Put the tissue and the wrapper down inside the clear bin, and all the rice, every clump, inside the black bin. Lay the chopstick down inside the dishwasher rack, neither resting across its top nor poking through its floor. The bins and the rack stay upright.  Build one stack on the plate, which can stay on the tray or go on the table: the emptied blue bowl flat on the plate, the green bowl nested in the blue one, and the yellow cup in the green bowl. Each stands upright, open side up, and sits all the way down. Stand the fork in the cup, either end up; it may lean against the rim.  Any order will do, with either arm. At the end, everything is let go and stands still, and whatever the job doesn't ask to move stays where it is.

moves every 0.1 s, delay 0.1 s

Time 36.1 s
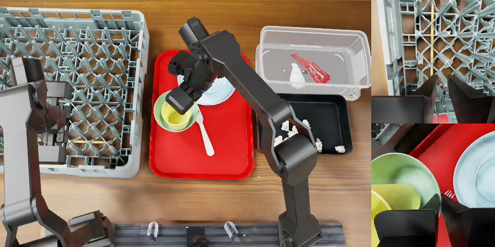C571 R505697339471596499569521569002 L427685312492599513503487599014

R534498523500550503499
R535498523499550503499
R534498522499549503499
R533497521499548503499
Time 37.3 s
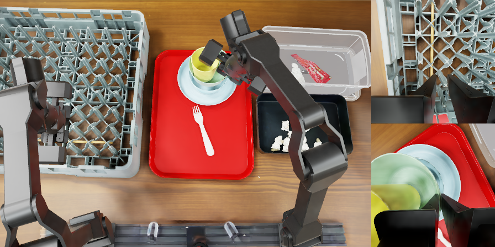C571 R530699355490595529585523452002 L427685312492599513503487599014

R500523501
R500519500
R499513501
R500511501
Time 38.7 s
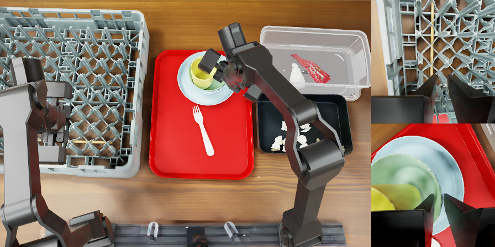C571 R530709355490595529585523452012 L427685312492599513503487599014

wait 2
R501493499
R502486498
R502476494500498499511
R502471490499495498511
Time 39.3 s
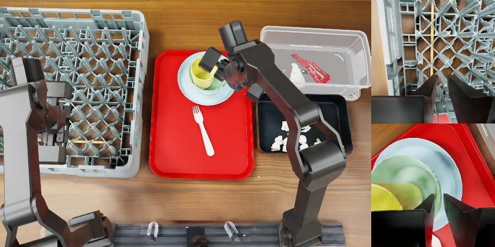C571 R531705355490595529585523452015 L427685312492599513503487599014

R494484480496487495505
R485498471494480493500
R474515459491469490500
R468523451489461488500
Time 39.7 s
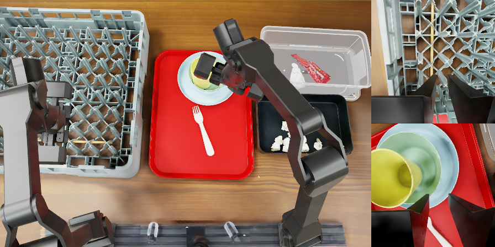C571 R527700346492597521594515470025 L427685312492599513503487599014

R468524450489461489500
R472522455489465491500
R481515470493476494500
R488509481495484496500
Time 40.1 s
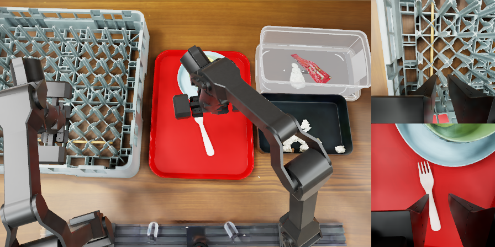C571 R515708328497600503598502519025 L427685312492599513503487599014

R495504492498493498500
R498501498
hold
hold
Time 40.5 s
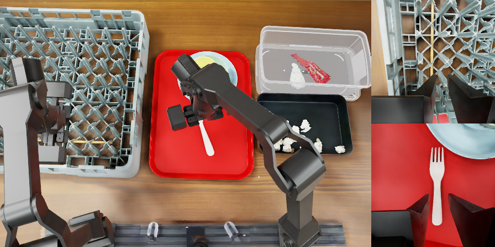C571 R513710324499600500596501528025 L427685312492599513503487599014

hold
R500509500
R501517501
R500525500
R500527501
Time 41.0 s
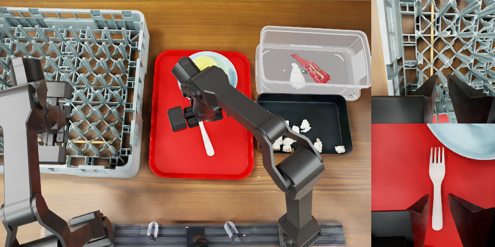C571 R513714324499600500596501528025 L427685312492599513503487599014

R500523501
R500517500
R500509500500499500475
R501505500500499499475
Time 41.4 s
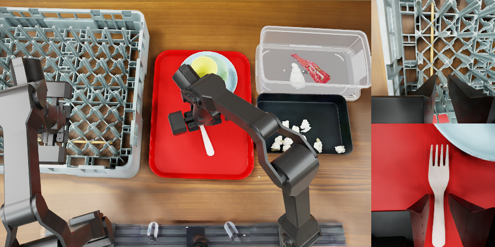C571 R513722324499600500596501528018 L427685312492599513503487599014

R501501500500500500489
R500501499499500500490
R501496497499500499490
R501491495500500500490
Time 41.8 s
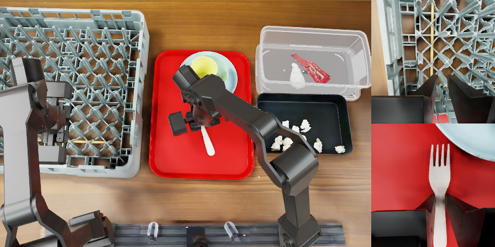C571 R513722324499600500596501528010 L427685312492599513503487599014

R501481489
R500472485
R501475487
R501483491
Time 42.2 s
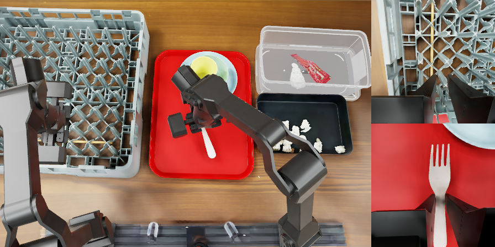C571 R513715320499600500596501529010 L427685312492599513503487599014

R500492497
R500497500
hold
hold
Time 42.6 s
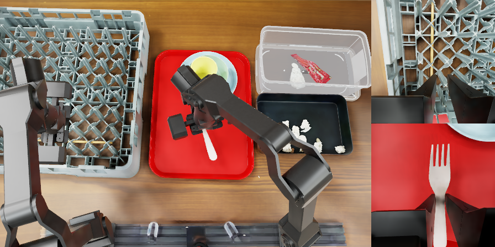C571 R513712319499600500596500528010 L427685312492599513503487599014

hold
R499492502502499501490
R500485505504499503490
R500466512509499506490
R500452517513498509490
R500437521517497512490
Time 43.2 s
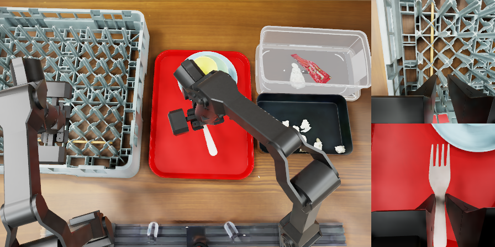C571 R513700323492599511595505530010 L427685312492599513503487599014

R500431523520497512490
R499439529522498512490
R499450534523498512490
R498471548528498512490
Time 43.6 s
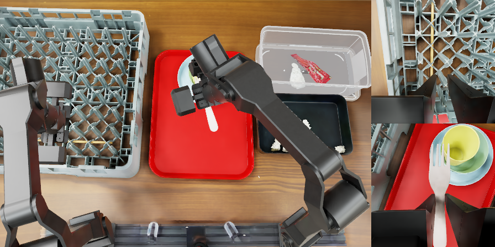C571 R512678333477591535593511535010 L427685312492599513503487599014

R497485561534499513490
R497495560538499512490
R498496553540498511490
R498502539533498508490
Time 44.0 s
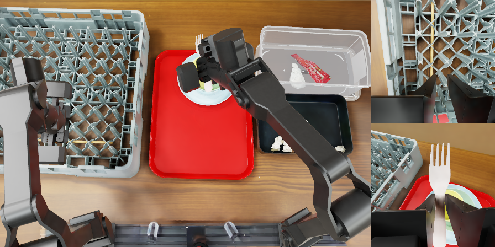C571 R511673355462560571591508542010 L427685312492599513503487599014

R499508529526499506490
R498522519515500503490
R498535511507500501490
R497538507
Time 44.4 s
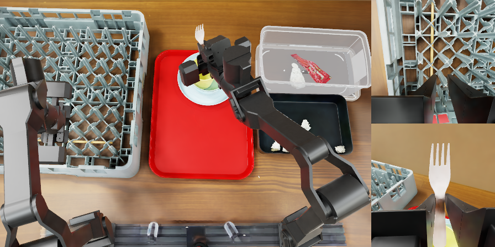C571 R511679366458532585590501544010 L427685312492599513503487599014

R497541506
R498533504
R499525502
R499512501
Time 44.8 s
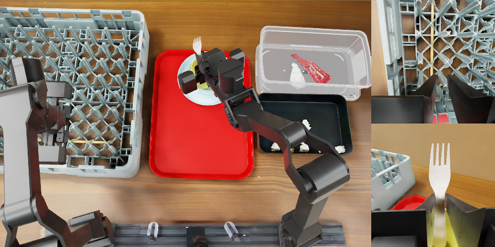C571 R510693368458531585590500544010 L427685312492599513503487599014

R500504500
hold
hold
R500500500499500500526
R500501499499500500526
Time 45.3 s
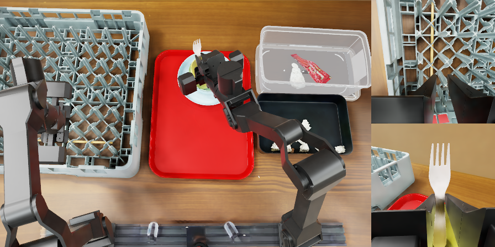C571 R510695368458531585590500544011 L427685312492599513503487599014

R500500500500500500523
hold
hold
hold
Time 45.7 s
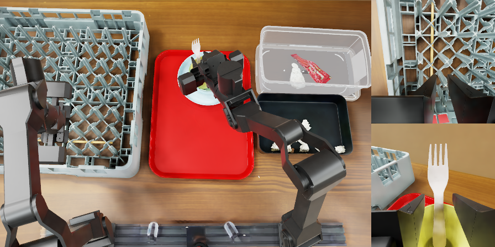C571 R510695368458532585590500544036 L427685312492599513503487599014

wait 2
R502497496
R504494491
R511487481
R517482472499501499500
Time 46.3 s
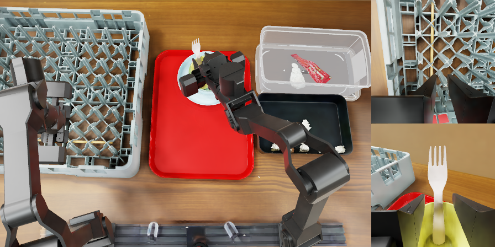C571 R511693365458532585590500544036 L427685312492599513503487599014

R531482467496503498500
R542486465493506496500
R543492469491507496500
R538495474492506497500
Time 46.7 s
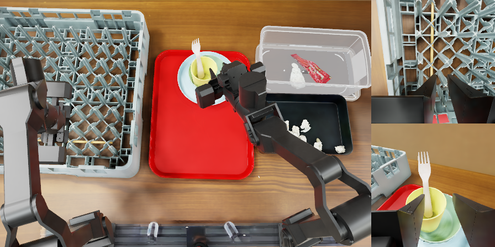C571 R524686353463539585592500540036 L427685312492599513503487599014

R527497483494505498500
R518498490496503498500
R507499496
R502500499
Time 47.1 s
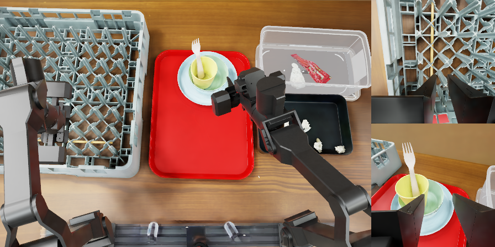C571 R534685346469546583594500534036 L427685312492599513503487599014

hold
hold
hold
hold
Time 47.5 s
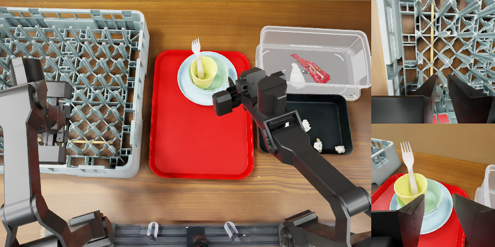C571 R534685346470546583594500534036 L427685312492599513503487599014

hold
hold
hold
hold
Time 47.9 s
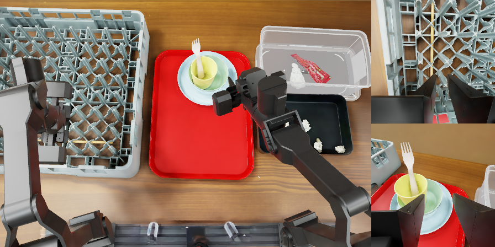C571 R534684346470546583594500534036 L427685312492599513503487599014

hold
hold
hold
hold
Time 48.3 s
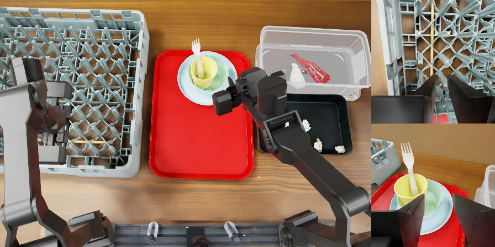C571 R534684346470546583594500534036 L427685312492599513503487599014

done
